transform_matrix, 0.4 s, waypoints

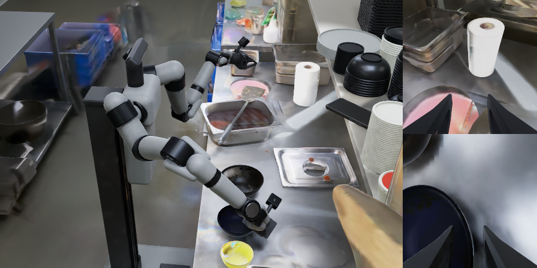R 492 -240 45, -8 68 -73, 86 -32 -39, 31. L 448 635 259, 82 46 -34, 48 -88 0, 37. Base. Camera 430 -1487 1276, -9 82 -56, 99 11 0
right matrix: 0.502 0.861 -0.081 0.492 0.662 -0.322 0.677 -0.240 0.557 -0.393 -0.732 0.045; gripper: 0.031
left matrix: 0.299 0.484 0.823 0.448 0.164 -0.875 0.455 0.635 0.940 -0.001 -0.341 0.259; gripper: 0.037
base: 0.000 0.000 0.000

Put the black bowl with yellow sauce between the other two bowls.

right matrix: 0.509 0.856 -0.091 0.502 0.665 -0.323 0.673 -0.264 0.547 -0.403 -0.734 0.090; gripper: 0.060
left matrix: 0.309 0.485 0.818 0.448 0.174 -0.875 0.453 0.634 0.935 0.002 -0.354 0.259; gripper: 0.038
